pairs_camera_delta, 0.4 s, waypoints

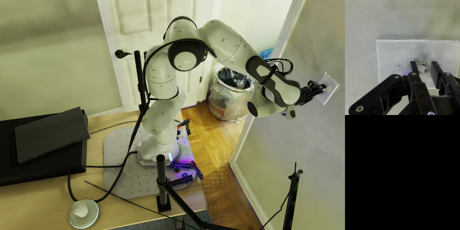R 642 -112 1033, 94 -26 21, 0 -63 -78, 21. Camera 1073, 0 -63 -78

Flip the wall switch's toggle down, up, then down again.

position x=+1 y=+0 z=-1 rotation rx=-0.1 ry=+0.0 rz=+0.3 grip=-1
